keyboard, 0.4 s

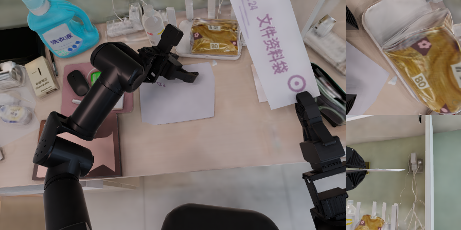R 211 612 218, -26 -21 94, -5 98 20, 2. L -61 862 441, 51 80 33, 67 -12 -74, 94. Camera 882, -13 95 30, 99 13 0

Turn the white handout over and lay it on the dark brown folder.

R> x2 L> a1 f19 s1
